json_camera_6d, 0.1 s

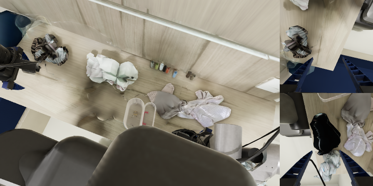R 214 216 741, -2 25 97, 41 -88 23, 92. L -474 -74 784, 0 26 96, -9 96 -26, 101. Camera 906, 0 -26 -97
{"right": {"position": [0.214, 0.216, 0.741], "rotation": [-0.912, -0.401, 0.086, 0.410, -0.882, 0.233], "gripper": 0.092}, "left": {"position": [-0.474, -0.074, 0.784], "rotation": [0.996, 0.088, -0.024, -0.091, 0.961, -0.261], "gripper": 0.101}}

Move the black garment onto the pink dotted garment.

{"right": {"position": [0.224, 0.222, 0.738], "rotation": [-0.902, -0.419, 0.100, 0.431, -0.873, 0.230], "gripper": 0.102}, "left": {"position": [-0.474, -0.074, 0.784], "rotation": [0.996, 0.088, -0.023, -0.091, 0.961, -0.261], "gripper": 0.102}}
